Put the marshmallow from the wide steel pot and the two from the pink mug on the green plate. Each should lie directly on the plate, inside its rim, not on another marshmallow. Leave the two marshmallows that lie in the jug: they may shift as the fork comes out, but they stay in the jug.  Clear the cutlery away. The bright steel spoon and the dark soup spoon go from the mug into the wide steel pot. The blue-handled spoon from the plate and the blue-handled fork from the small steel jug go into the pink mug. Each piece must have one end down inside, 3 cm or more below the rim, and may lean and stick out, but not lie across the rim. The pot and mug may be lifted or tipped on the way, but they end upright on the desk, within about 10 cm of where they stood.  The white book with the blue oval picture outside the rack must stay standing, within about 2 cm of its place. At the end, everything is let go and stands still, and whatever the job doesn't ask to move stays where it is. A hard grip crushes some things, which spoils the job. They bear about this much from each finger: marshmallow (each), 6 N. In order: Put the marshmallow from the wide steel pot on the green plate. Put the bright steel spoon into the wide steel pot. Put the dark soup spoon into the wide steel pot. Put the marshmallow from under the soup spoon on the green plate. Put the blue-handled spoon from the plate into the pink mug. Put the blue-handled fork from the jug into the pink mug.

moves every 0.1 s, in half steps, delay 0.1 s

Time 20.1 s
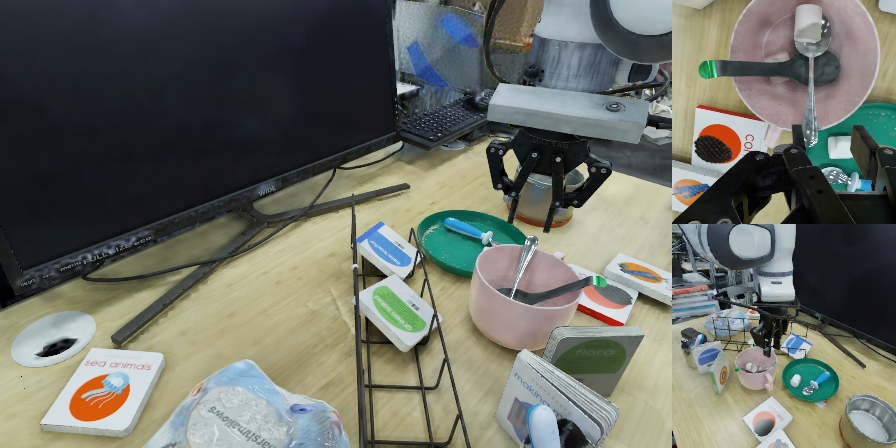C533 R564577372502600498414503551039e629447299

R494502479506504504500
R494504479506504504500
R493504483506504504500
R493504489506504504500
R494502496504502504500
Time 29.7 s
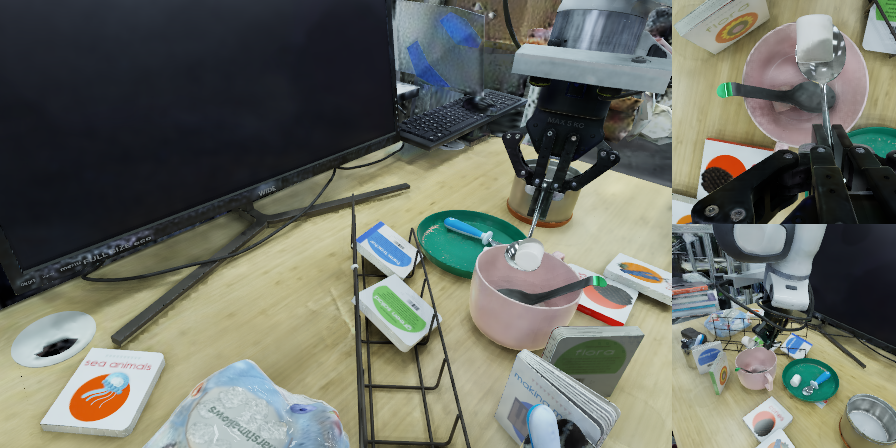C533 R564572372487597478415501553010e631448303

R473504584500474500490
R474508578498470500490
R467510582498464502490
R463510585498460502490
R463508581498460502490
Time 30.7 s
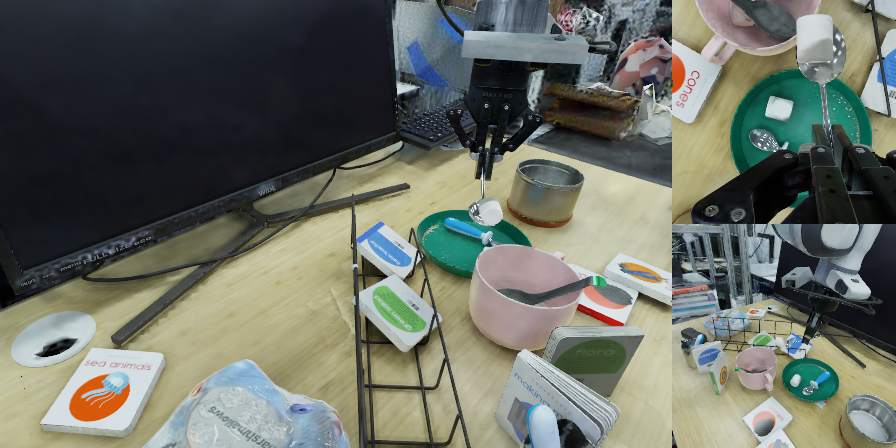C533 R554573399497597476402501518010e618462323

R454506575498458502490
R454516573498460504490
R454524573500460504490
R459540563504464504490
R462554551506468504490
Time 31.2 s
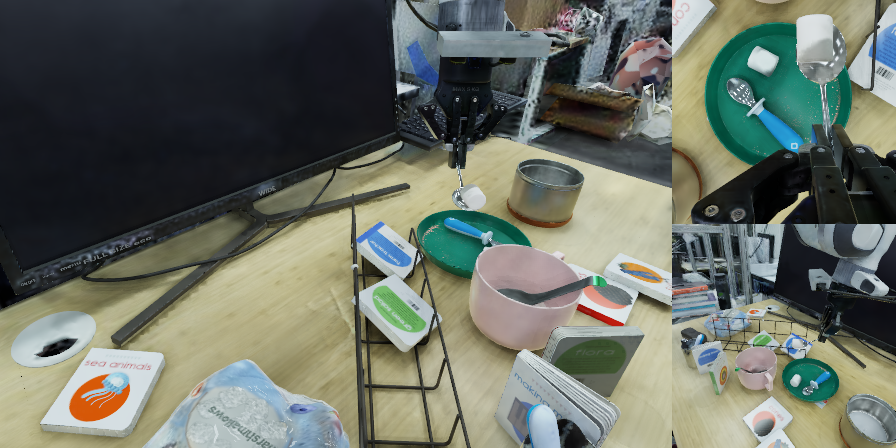C533 R548575410502597476400502498010e612472331

R471566532510476505490
R478568518512482505490
R481558511512488505490
R486548501514490505490
R488538495516490505490
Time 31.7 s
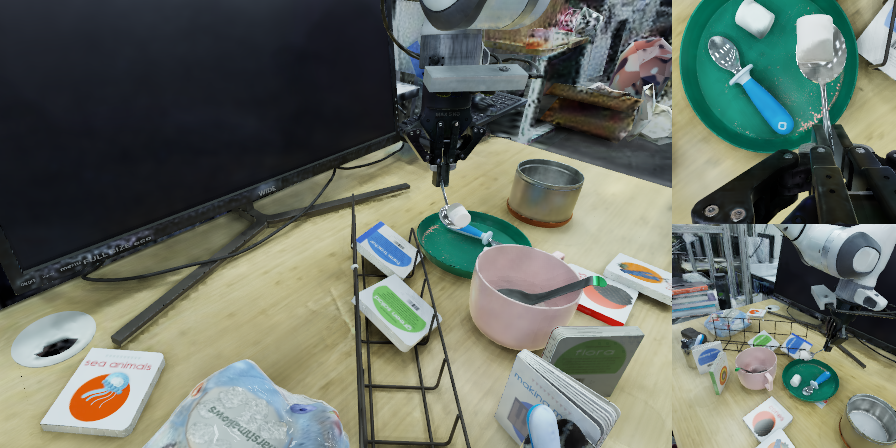C533 R545587416503598481401501489010e608480336

R493532491516492505490
R495524488514492505490
R499516486512494503490
R503508484516494503490
R503504482520494504490
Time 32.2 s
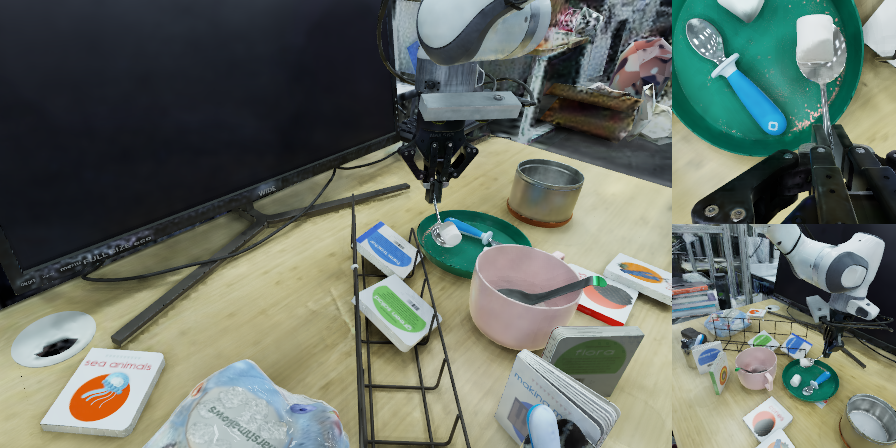C533 R544594416502599488401500487010e607480335

R506502480524496504490
R508498477522498504490
R510494477516498503490
R510488479510498501490
R511486483508498501490
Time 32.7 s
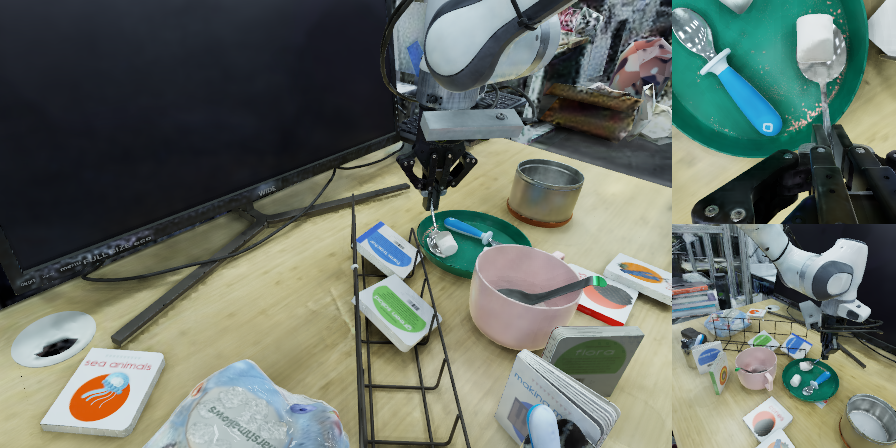C533 R543596415500600497401500486010e607477332

R509488487506498500490
R507488489
R505488488
R505490488
R505494488
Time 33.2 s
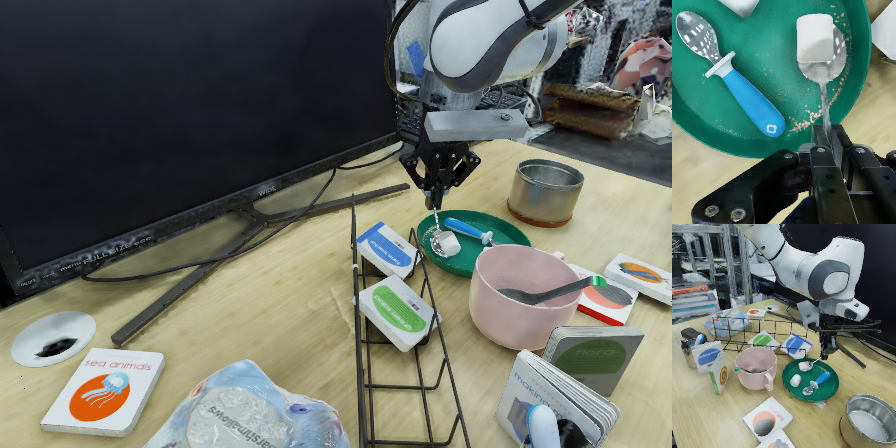C533 R544595414500600499401500485010e608475331

R505498492
hold
hold
R498502504
R496502504
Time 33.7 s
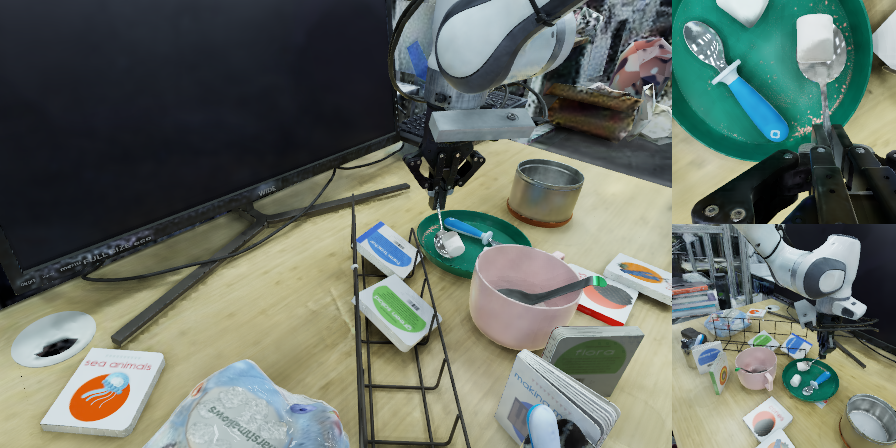C533 R545595413500600500401500485010e608473329

R496502504
R496502504
R496502504
R496502504
R496502504
R496502504
R496496500510500503490
R496490494520500504490
R501486486530500504491
R510482471534502503491
R517476461534502503491
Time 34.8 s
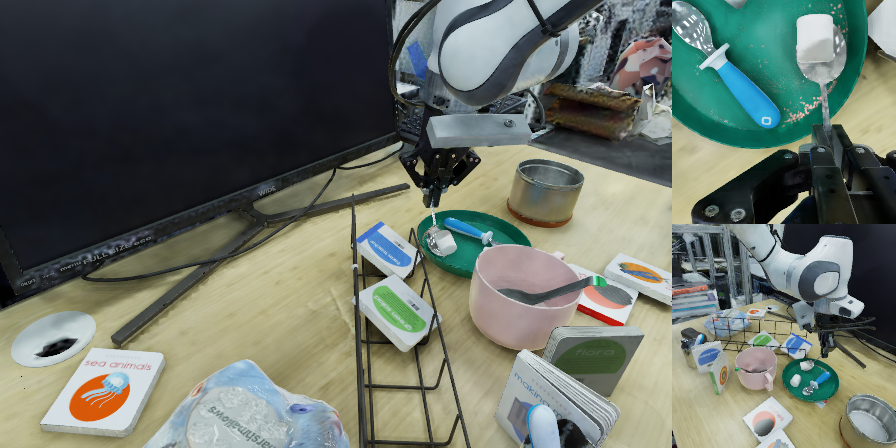C533 R542594415497599512401499484010e607471326

R521474458534502503491
R524476456534502505490
R526478456534504505491
R525480458532504505491
R523484458530502504491
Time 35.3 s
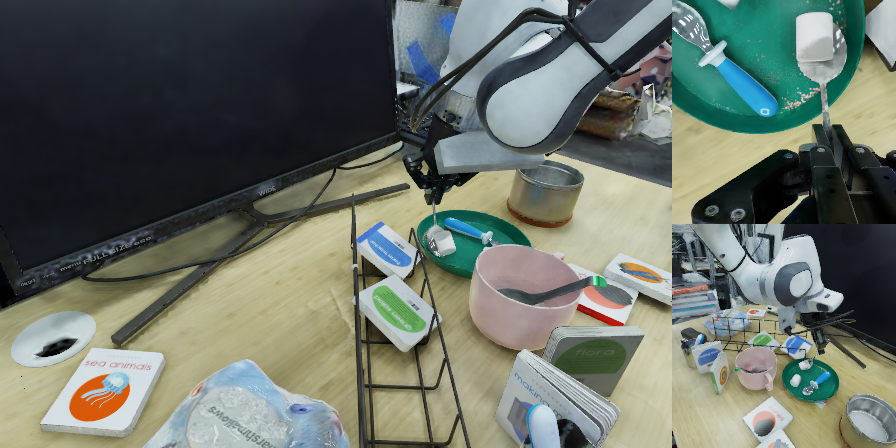C533 R543590412495593535401501484010e606465316

R521488468524502504491
R518490477518502503491
R517492489514502503491
R514494497512502503491
R512488505508502503491
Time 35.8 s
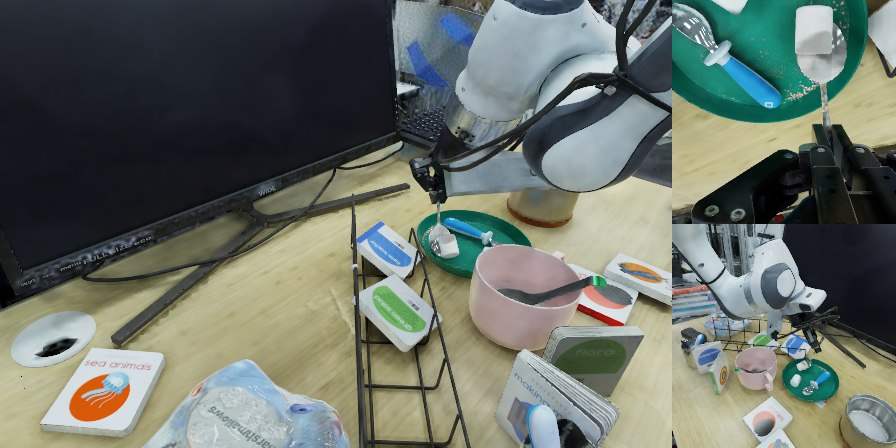C533 R544588410493588547401501484010e603463310

R507484511
R505462516494502502491
R502438524486502499491
R502442520486500499491
R505452512488500497491
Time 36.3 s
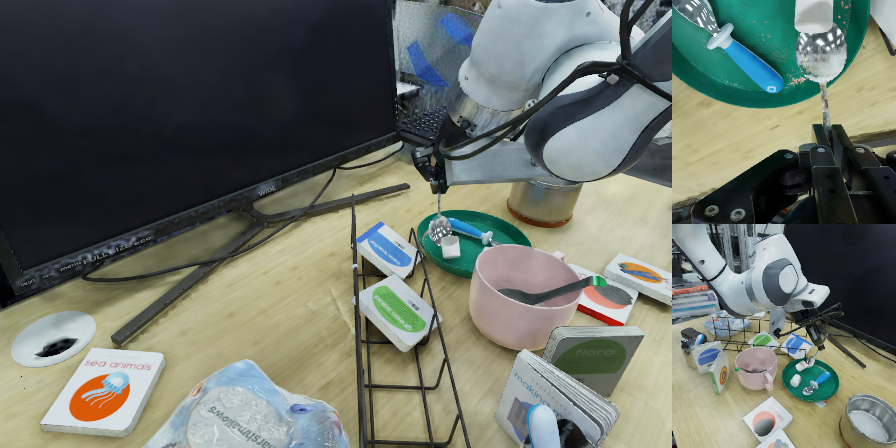C533 R544583414493588546401500486010e605462310

R506474498492498497491
R507494489492498495491
R505502486494498496491
R507502489494500498491
R507498492
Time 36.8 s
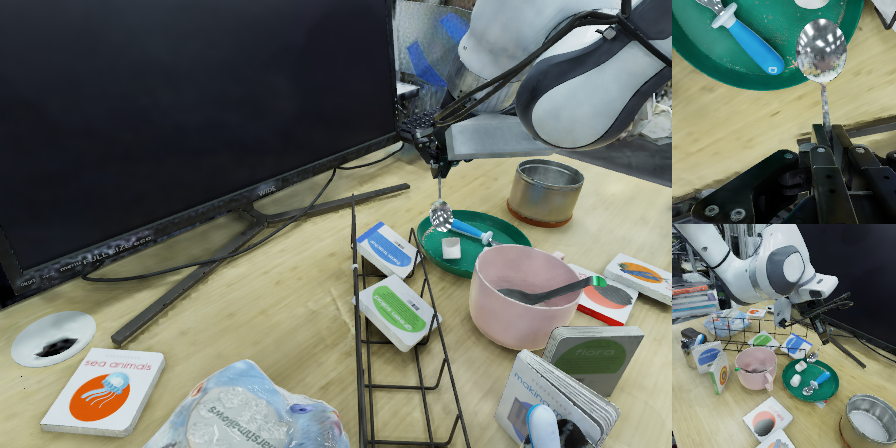C533 R544580414493589544401500485010e608460311

R506496496
R506494498
R504496498
hold
hold
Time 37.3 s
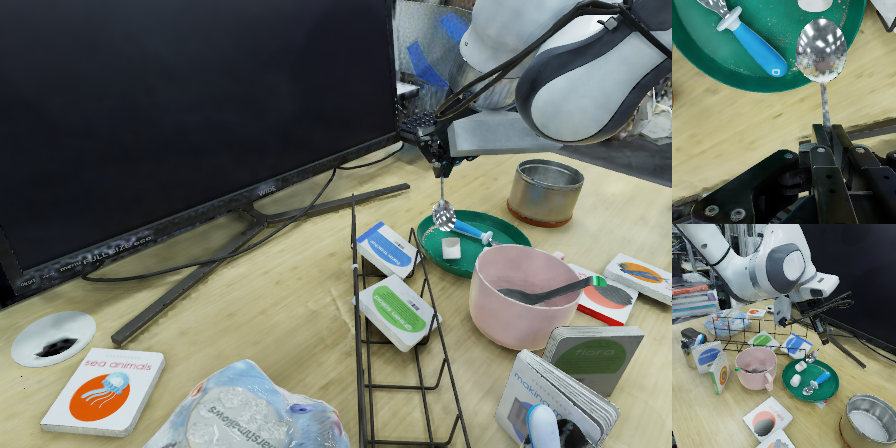C533 R544579414494590543401500485010e609459311

R500504496
R500504496
R500502498
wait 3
R500456500
R500410500
R508380505500496498491
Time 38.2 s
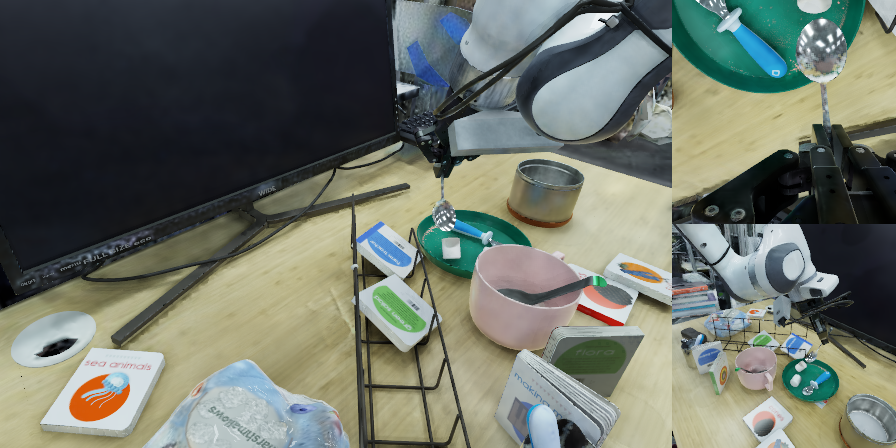C533 R544576414494590543401500486010e612458310

R513364509498494498491
R536398525494484496491
R555438542492476495491
R557474545492476495491
R564498553492474493491
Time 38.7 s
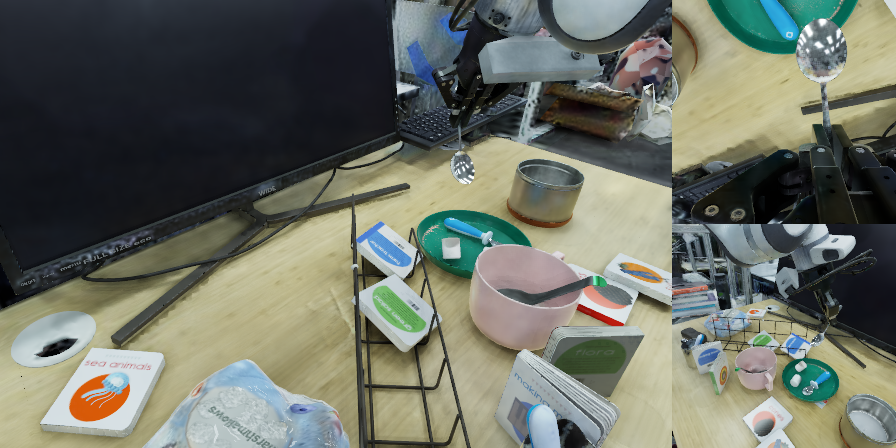C533 R551558418490591540403500477010e621452307

R564510553491470491491
R556510549491472493491
R560508555491470493491
R561508561491468493491
R555508561492470493491
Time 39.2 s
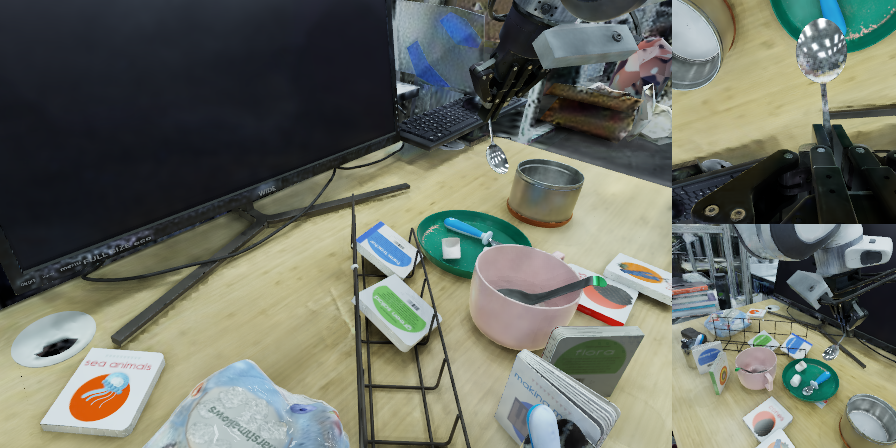C533 R564559425487594532409501459010e625452311

R559510567492468493491
R561514569491466491491
R555516567491470493491
R559516571491470493491
R557516569492470493491
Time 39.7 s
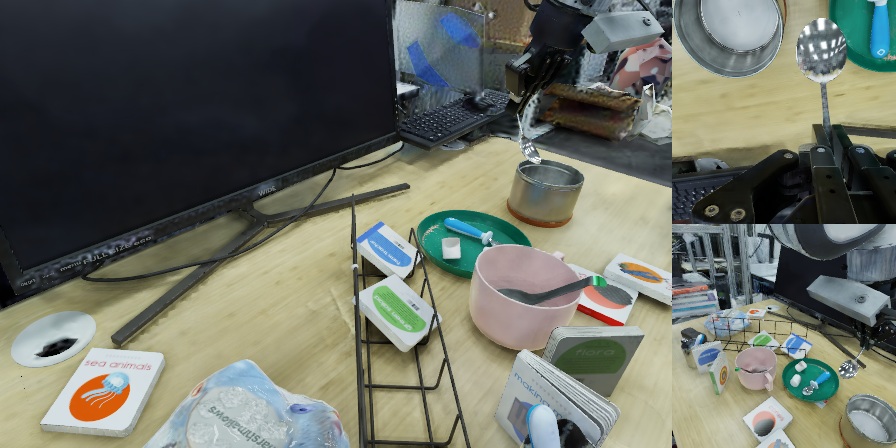C533 R576559431485596524418501443009e628453315

R553516566492472493491
R536516555494480496491
R528516550494484496491
R522516546496484496491
R523514544496486498491
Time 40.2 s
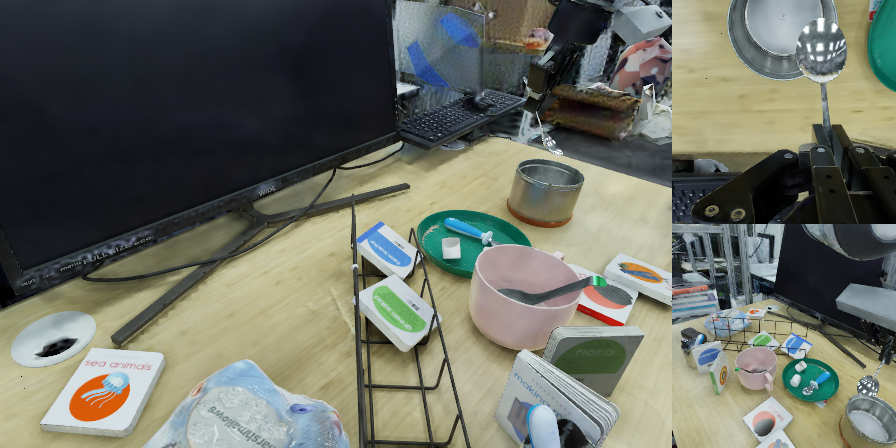C533 R586560438485597517428501431009e630455320

R525514542496488498491
R523512540496490498491
R519512538498492498491
R515512537498494498491
R515514535498494498491
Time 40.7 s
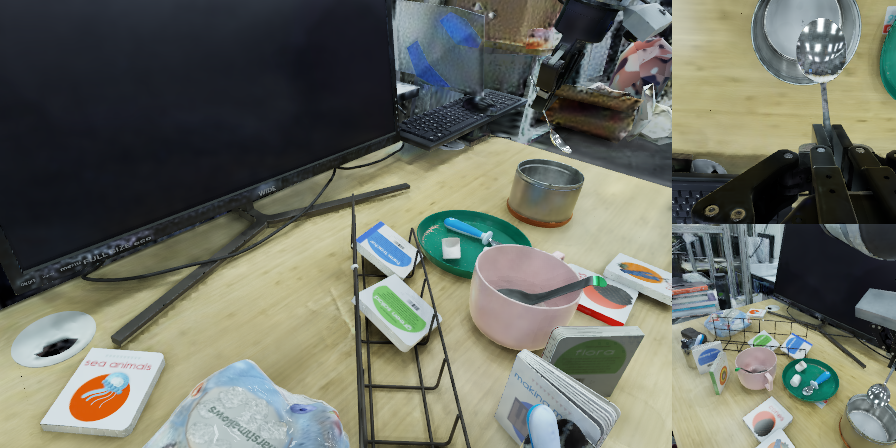C533 R590560441485598514433500426009e631457323

R517514535498494498491
R513512533
R510512531
R504512526
R500512524
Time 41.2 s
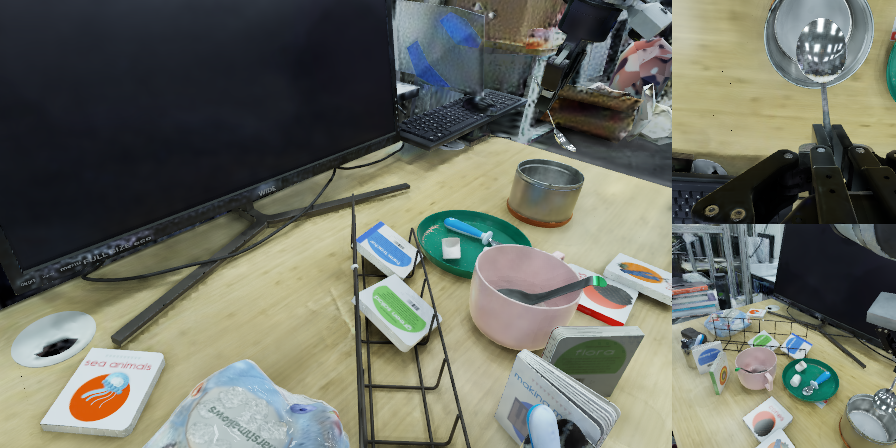C533 R592561442485598513435500424009e631458325

R500512524
R502510522
R503508516
R501504510
hold
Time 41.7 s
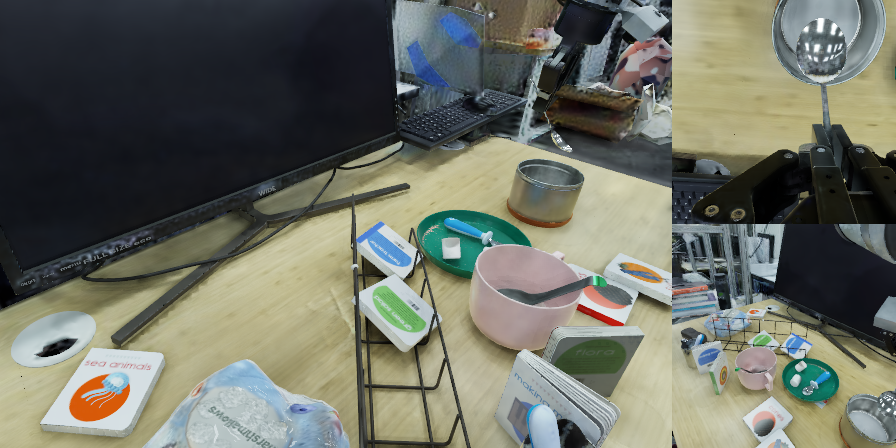C533 R592563445485598513435500424009e630460327

hold
R500496496
R500496496
R502498496
R502498494
R502498494
R502498494
R502498494
R502498494
R507526492
R511554489
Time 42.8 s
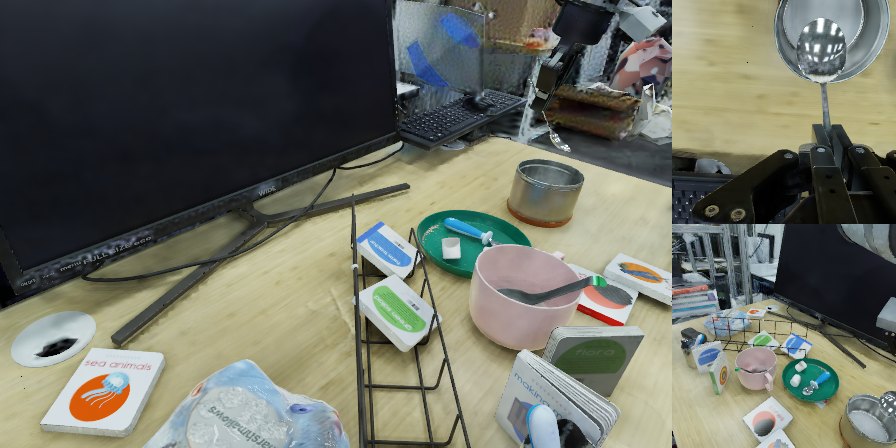C533 R592563446485598513435500424009e630460328

R517580489
R516592495
R512586503
R509576507
R505562508
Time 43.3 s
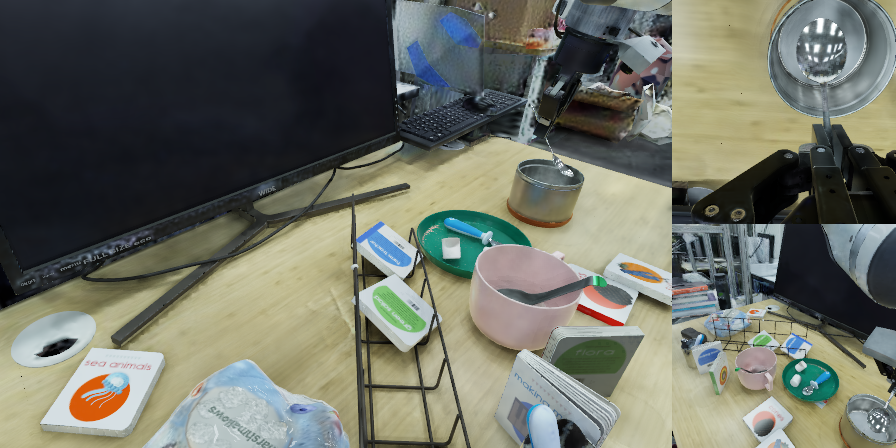C533 R595576442486598510435499424009e630462330

R503550510
R503542510
R501534510
R501530510
R501528510
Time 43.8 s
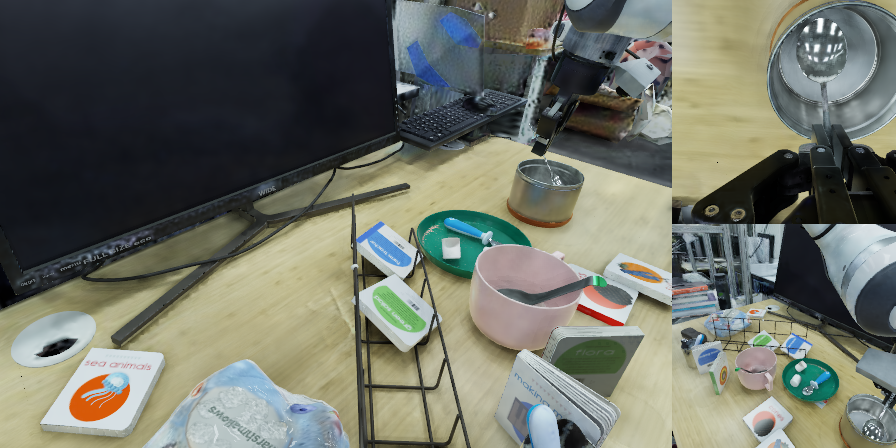C533 R596582442486598510435499424009e629464332

R501528512
R501530512
R501530512
R501524512
R499518512
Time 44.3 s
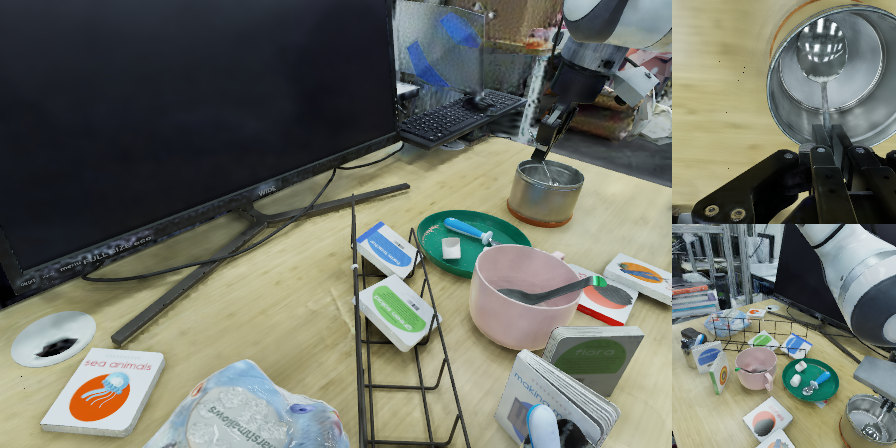C533 R596585442486598510435498424009e629465333

R499514512
R499510512
R499510512
R499510512
R499510508
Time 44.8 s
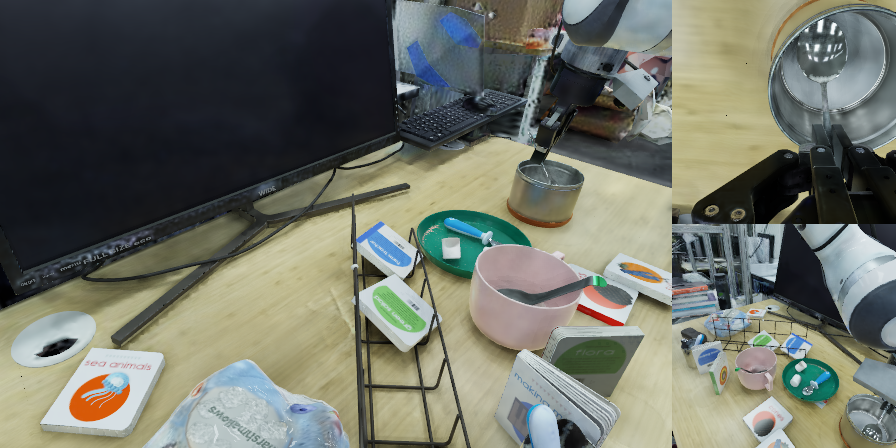C533 R596586443485598512435499424009e629465334

R500510506
R500506502
hold
hold
hold
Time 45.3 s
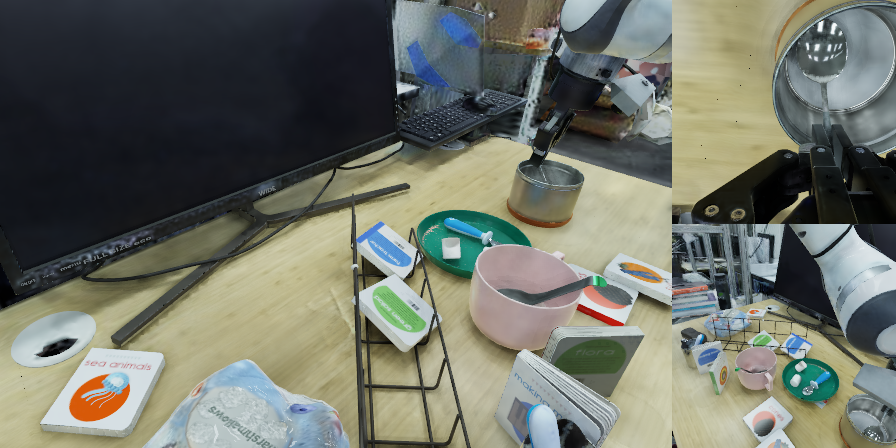C533 R596587443485598513435500424009e629466334

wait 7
R500496500498500500514
R500496500498500500513
R500496500498500500513
hold
hold
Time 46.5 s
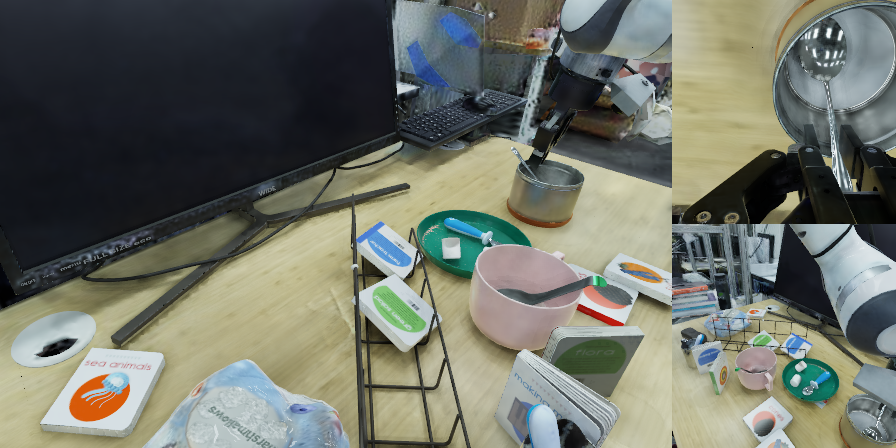C533 R596587443485598513435500424022e629466334

hold
hold
hold
hold
hold
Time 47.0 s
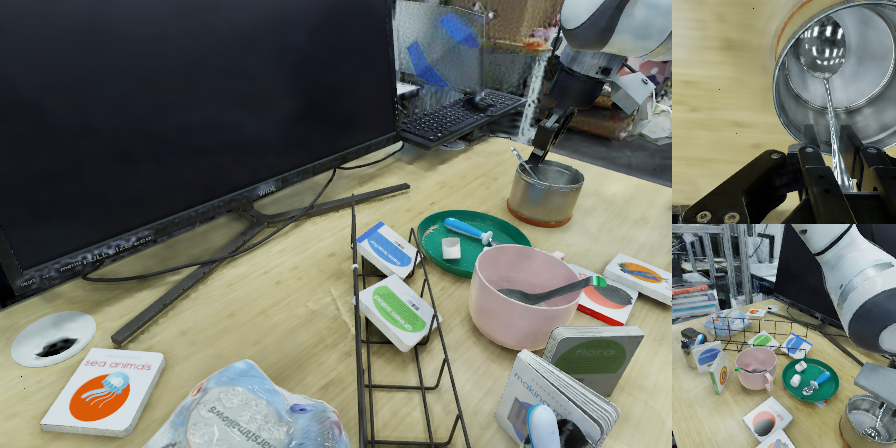C533 R596587443485598512435500424022e629466334

hold
hold
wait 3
R498462494
R497420488
R491416459500500498500
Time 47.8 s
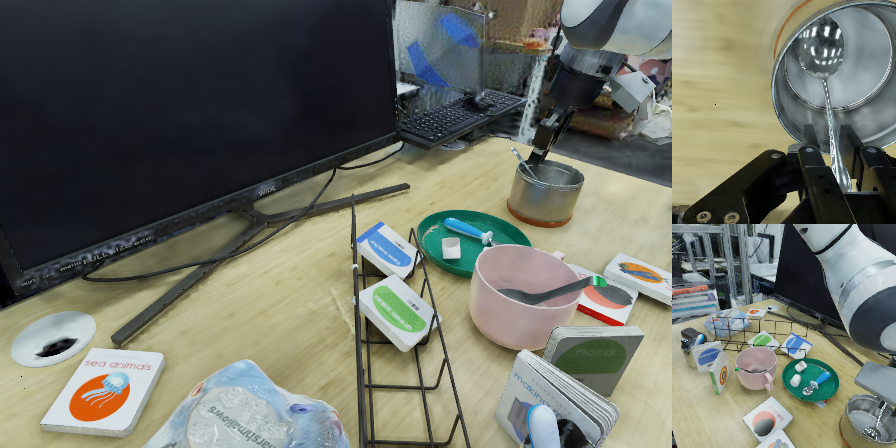C533 R596584443484598512436499424022e629464332

R487426433498502494500
R488454419498502494500
R486482401497502492500
R488498393497502492500
R489504389497504490500
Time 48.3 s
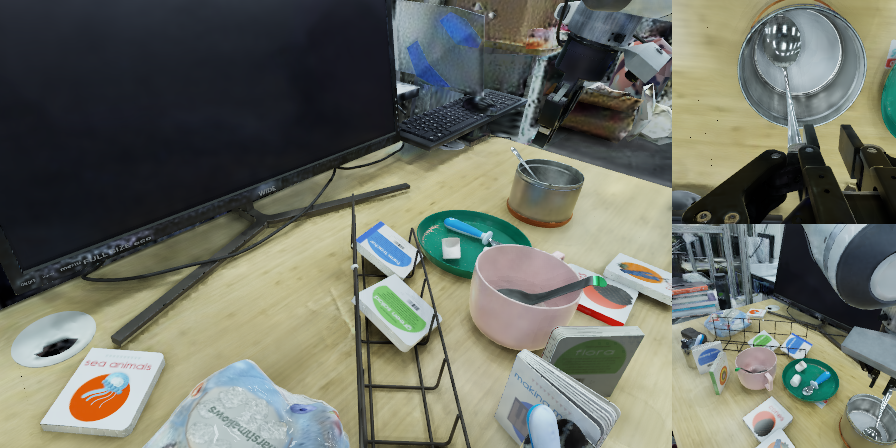C533 R592574434485598510436498423022e631458325

R495502415501504492500
R495500415503504492500
R493498415502504494500
R491500405502504494500
R494500425504502494500
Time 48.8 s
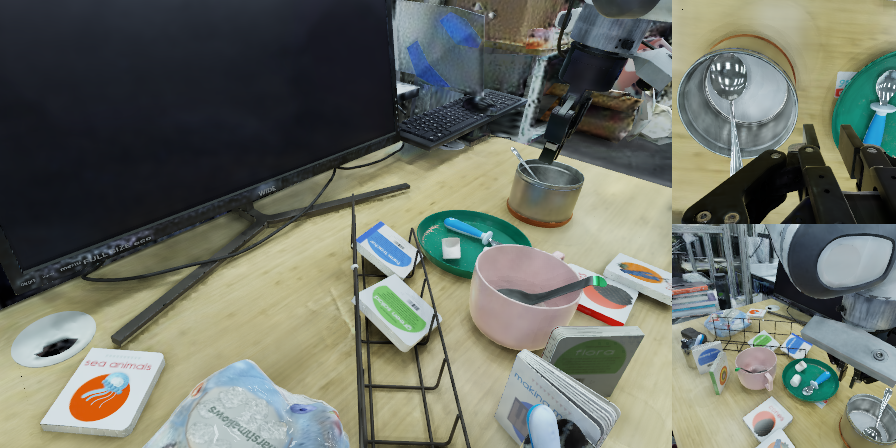C533 R589575418489599505436497423022e631453316

R490498423504502494500
R489498417504502494500
R485498407504504494500
R488498425504504496500
R486498423504502496500
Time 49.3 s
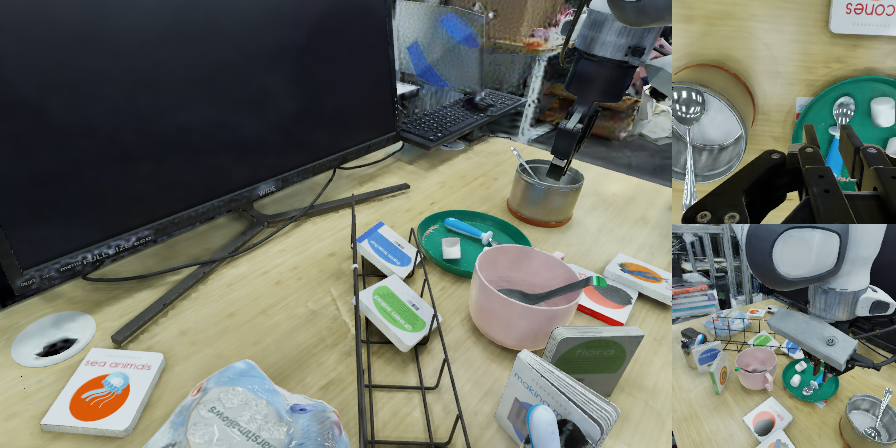C533 R586575403492600503436497423022e633449309

R486498419504502496500
R483500408504502496500
R486498427506502498500
R484498422506502498500
R486498419506502498500
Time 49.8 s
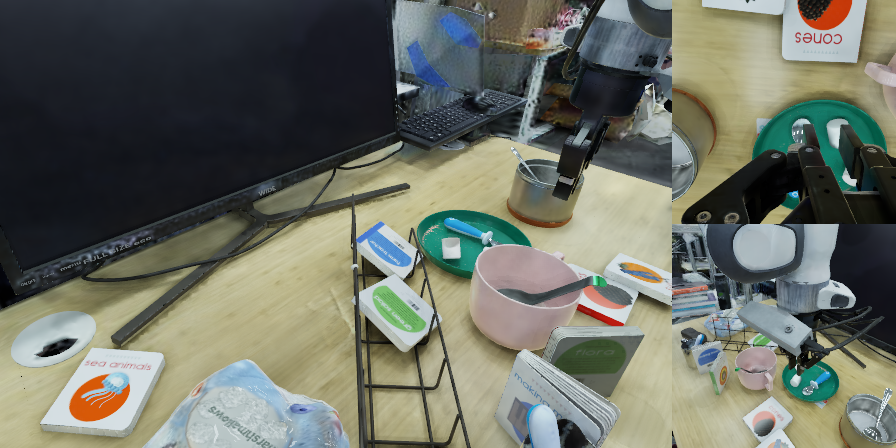C533 R582575388495600501436498423022e635446301

R483498408504504496500
R486498429504502498500
R484496424504502498500
R484498421504502496500
R485498413
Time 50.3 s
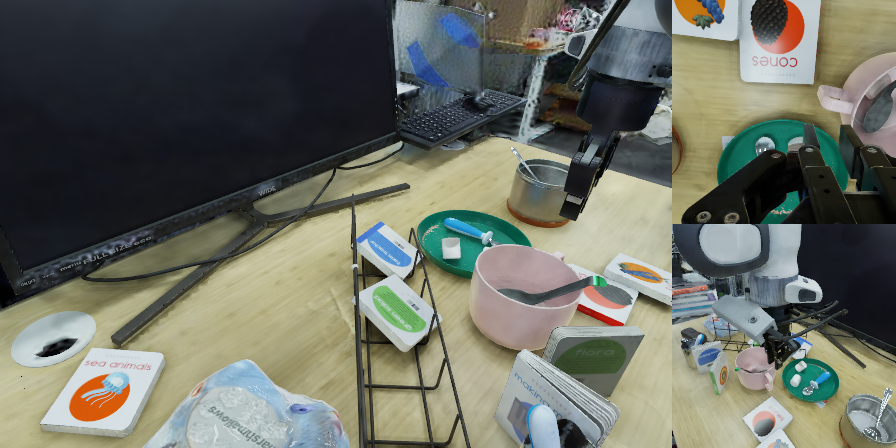C533 R579575376496600500436498423022e637444294

R488498425
R491496433504502498500
R494496443502502498500
R494498449
R494498453
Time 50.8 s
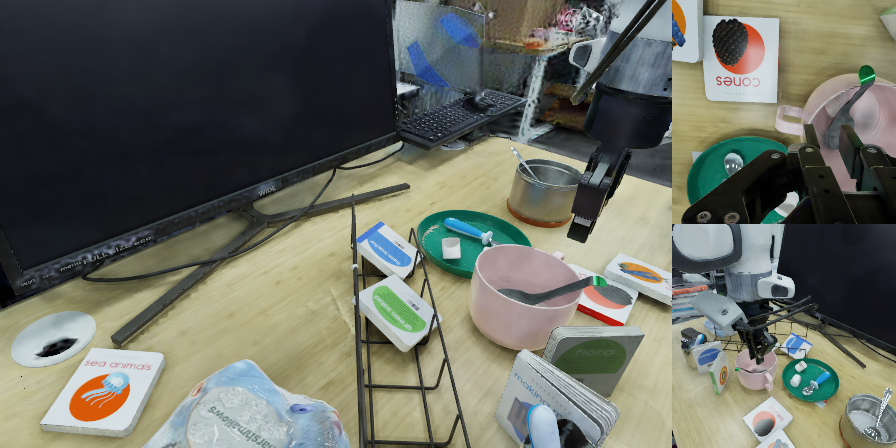C533 R576575363498600499436498423022e640443289

R495498457
R497498462
R499496466502504498500
R499496468
R498496470
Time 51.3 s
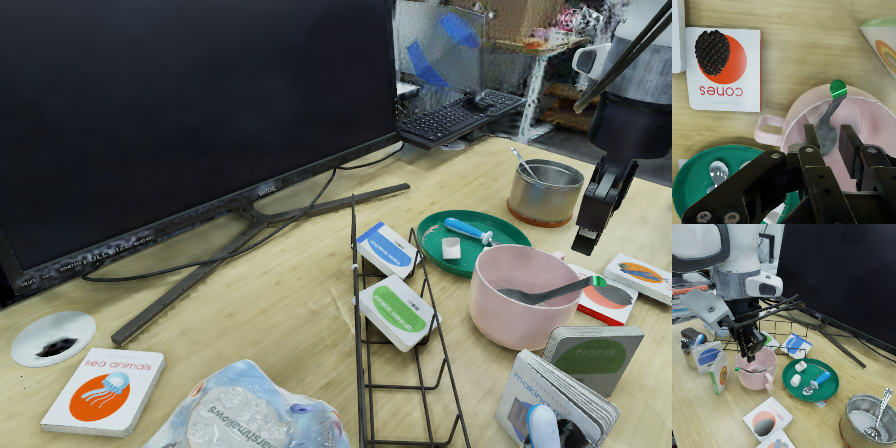C533 R575575358499600499436499423022e641443286

R498498470
R500498476
R501498482
R501498486
R501498490
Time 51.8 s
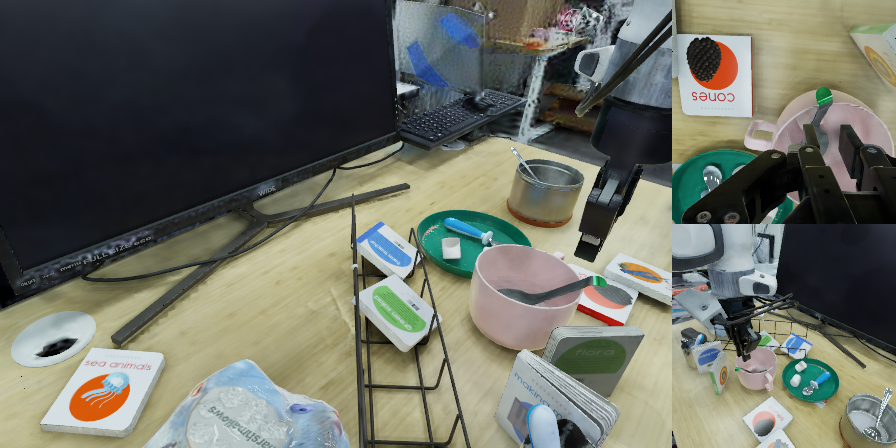C533 R574575355499600499435499424022e642442285

R501498490
R500498496
hold
hold
R500500504
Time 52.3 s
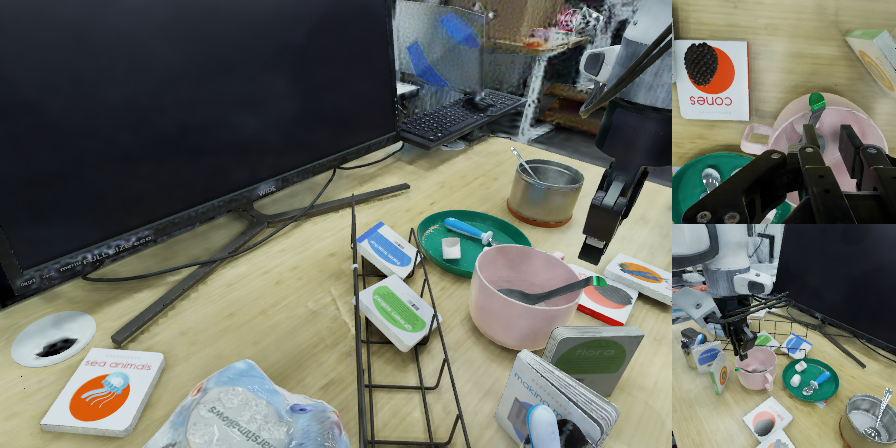C533 R574575353500600500435500424022e643442283

R500502504
R500502504
R500502504
hold
hold
hold
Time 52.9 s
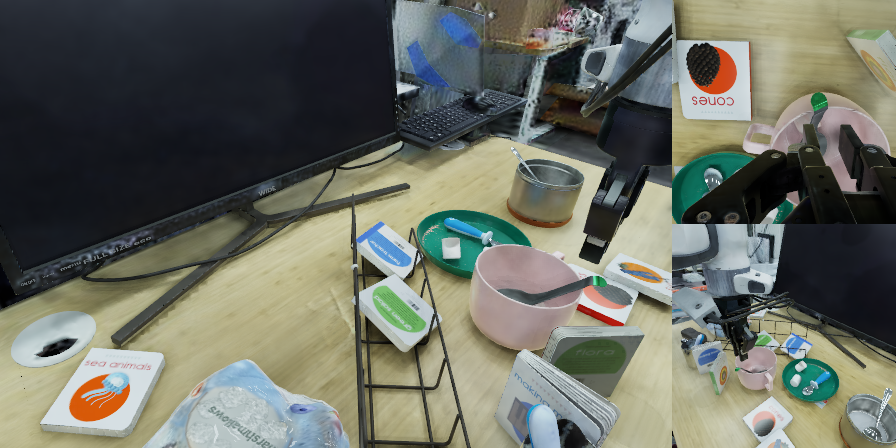C533 R575574354500600500435500424022e643442283

hold
hold
R502520498498496498519
R506534496498494498519
R508544497498492500517
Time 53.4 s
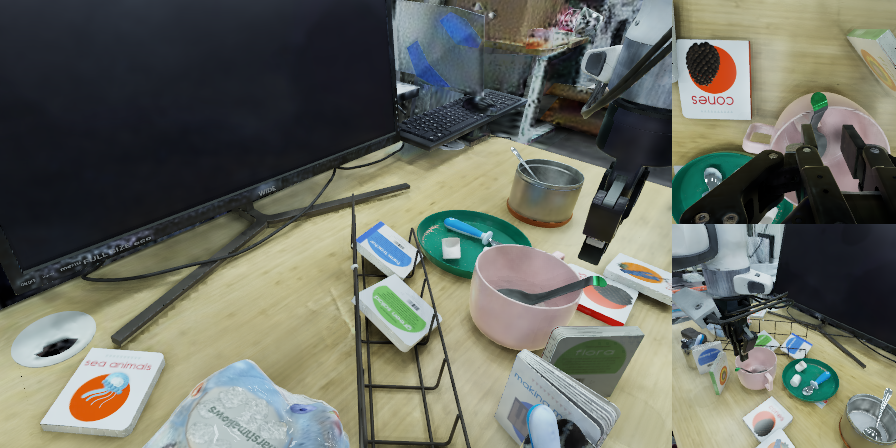C533 R575576354500600500435500424034e642442284

R508546497498492500508
R506536500498492500500
R502530502498494500500
R498524504
R498524504
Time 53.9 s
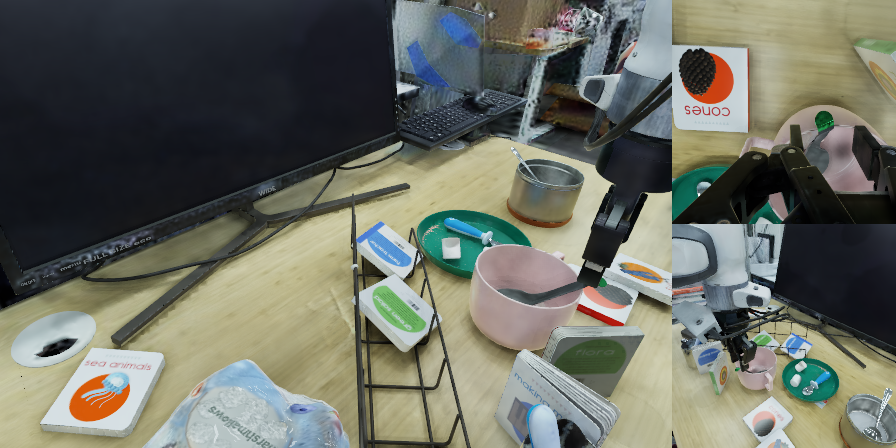C533 R576581353500600500436500423042e640443287

R498526504
R498526504
R500526504
R500520504
R500514504
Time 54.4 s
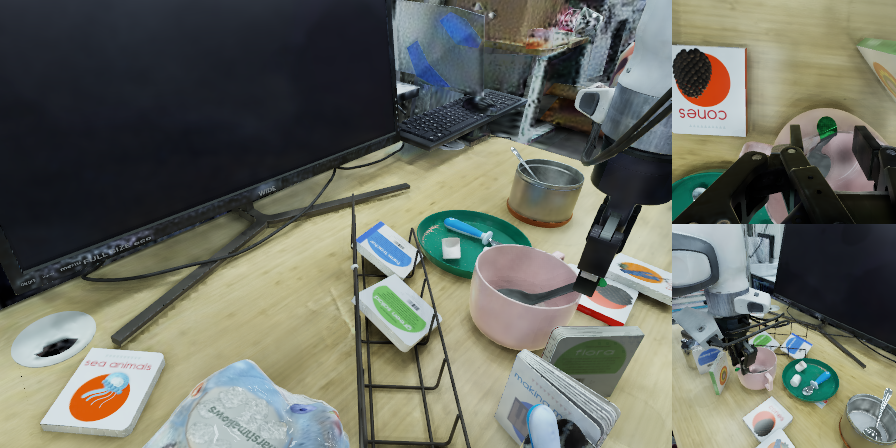C533 R576585353500600500437500423042e638443289

R498508504
R498506504
R498504504
R498504504
R498502504
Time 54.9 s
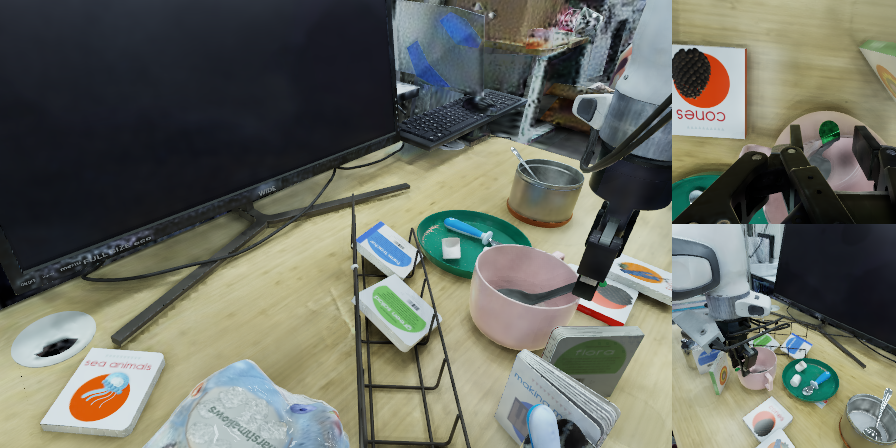C533 R576586353500600500438500422042e638443289

R496500502
R496498502
R496498502
hold
hold
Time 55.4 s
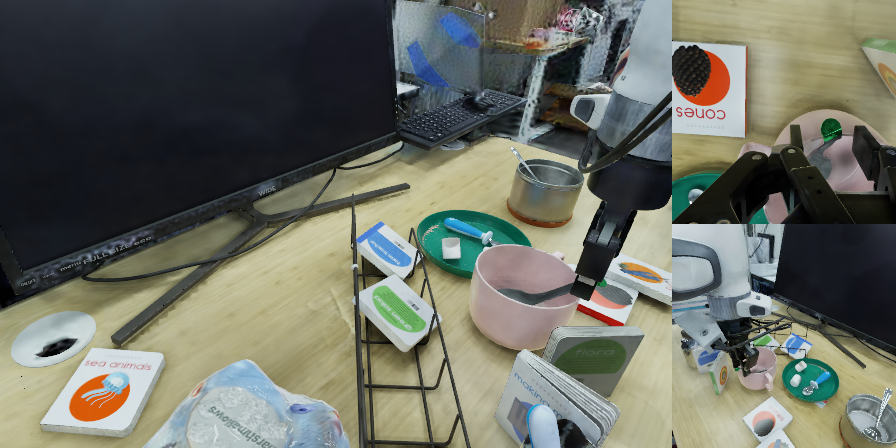C533 R576586353500600500438500421042e637443290

hold
hold
hold
R500500498500500500460
R502500498500500500460
R500500498500500500461
